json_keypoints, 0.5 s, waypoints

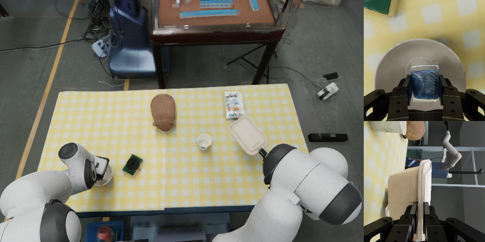R 392 -437 153, 87 50 -6, 5 3 100, 7. L 369 345 70, -2 0 -100, -96 26 2, 31. Camera 79 -49 1147, 45 -2 -89, -7 -100 -1
{"right": {"points": [288.1, -496.7, 159.8, 391.2, -437.4, 139.2, 392.6, -436.5, 165.9]}, "left": {"points": [370.9, 345.3, 190.3, 344.6, 352.0, 70.7, 393.4, 338.7, 69.9]}}

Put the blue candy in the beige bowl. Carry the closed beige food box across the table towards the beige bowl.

{"right": {"points": [290.9, -373.2, 178.5, 356.1, -273.2, 162.1, 356.7, -272.4, 182.0]}, "left": {"points": [375.2, 345.3, 154.8, 343.8, 353.8, 35.0, 405.6, 337.0, 34.7]}}
